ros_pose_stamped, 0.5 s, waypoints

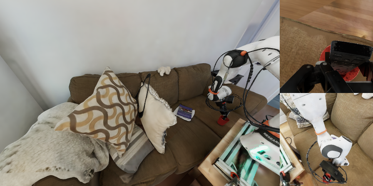R 198 -426 146, -67 -14 -73, -20 98 -1, 46. Camera 147 671 796, 69 -45 -57, -52 -85 5
pose: {position: {x: 0.1976, y: -0.4260, z: 0.1460}, orientation: {x: 0.090, y: -0.926, z: 0.042, w: 0.364}}
gripper: {position: 0.0462}

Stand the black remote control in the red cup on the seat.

pose: {position: {x: 0.1976, y: -0.4260, z: 0.1460}, orientation: {x: 0.090, y: -0.926, z: 0.043, w: 0.363}}
gripper: {position: 0.0857}
